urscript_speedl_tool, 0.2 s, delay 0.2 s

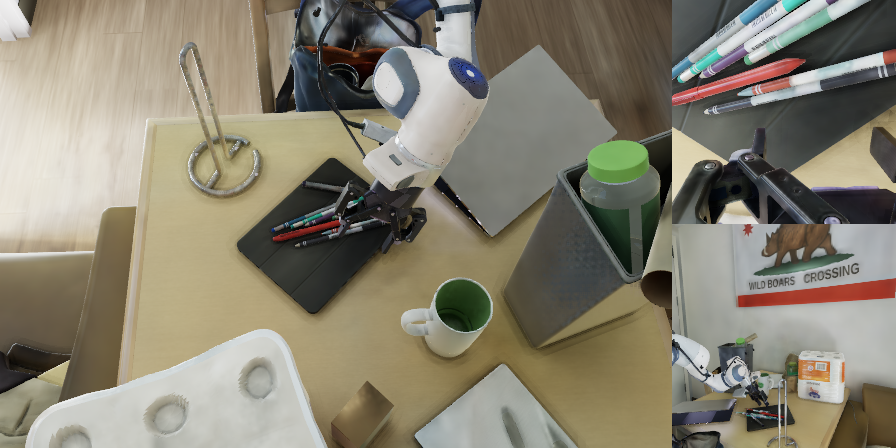R 43 939 452, -40 86 -32, 92 35 -20, 78. Camera 974, 0 89 46, 100 0 0

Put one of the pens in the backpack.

speedl(in_tool([0.007, 0.007, 0.017, 0.00, 0.00, 0.00]), a=5)
rq_move(29)
